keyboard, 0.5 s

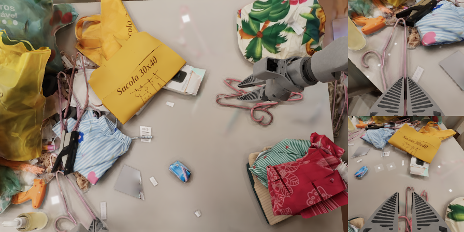R 124 887 293, -54 84 8, 14 0 99, 33. L -352 1034 -93, -31 86 41, 79 0 61, 3. Camera 1056, -9 97 24, 100 9 0

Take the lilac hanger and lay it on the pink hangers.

L> d8 s12 x3
